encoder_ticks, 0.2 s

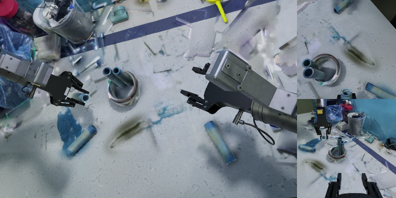R joints 71 97 -119 -122 54 -20 15, 320 -176 159, 54 76 -37, 82 -58 -1, 43. L joints -88 46 116 -86 -33 -3 -62, 375 126 82, -23 -44 -87, -89 47 0, 23. Camera 126 -244 685, 31 28 -91, -10 -94 -33
2859,3150,696,661,2667,1822,2222,43,1044,2574,3363,1065,1674,2009,1347,23

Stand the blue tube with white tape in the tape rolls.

2859,3150,696,661,2667,1822,2222,44,1056,2621,3365,1049,1603,2014,1385,0
